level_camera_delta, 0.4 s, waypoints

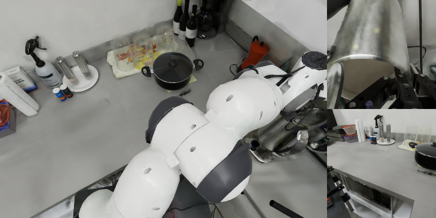R 520 698 407, 32 94 11, -42 3 91, 11. Camera 971, -1 87 50, 100 1 0

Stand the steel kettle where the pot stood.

R445466564506497497489
